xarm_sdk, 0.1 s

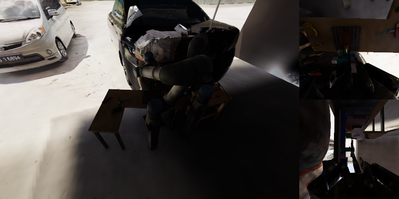R 350 27 777, 37 89 -26, -93 37 -3, 42. L 392 152 774, 25 -10 -96, 37 93 0, 16. Camera -509 482 1448, 66 -24 -71, -35 -94 0
right.set_servo_cartesian([350.0, 26.7, 777.2, -174.3, 74.7, -106.4])
right.set_gripper_position(405)
left.set_servo_cartesian([391.7, 151.6, 773.9, -179.9, 15.8, 158.3])
left.set_gripper_position(155)

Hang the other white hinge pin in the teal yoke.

right.set_servo_cartesian([349.9, 26.4, 777.1, -174.4, 74.7, -106.5])
right.set_gripper_position(406)
left.set_servo_cartesian([391.8, 151.5, 771.6, -179.8, 15.8, 158.4])
left.set_gripper_position(0)
